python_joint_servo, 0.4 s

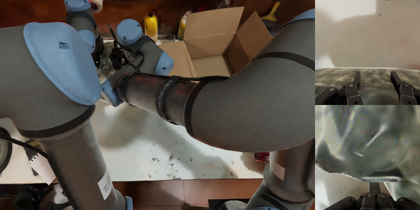R joints -46 -120 -101 -44 78 -50, 584 45 177, 21 -9 -97, 98 6 21, 1. L joints -80 -121 -97 -52 90 -72, 643 237 166, 0 0 -100, 99 -15 0, 45. Camera 72 8 908, 44 -3 -90, -2 -100 2
right.servo_j([-0.795, -2.090, -1.761, -0.773, 1.362, -0.868])
right.gripper.move(0.001)
left.servo_j([-1.399, -2.118, -1.685, -0.913, 1.575, -1.260])
left.gripper.move(0.045)

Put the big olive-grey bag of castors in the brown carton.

right.servo_j([-0.798, -2.035, -1.776, -0.800, 1.375, -0.915])
left.servo_j([-1.408, -2.056, -1.709, -0.953, 1.565, -1.305])
left.gripper.move(0.046)
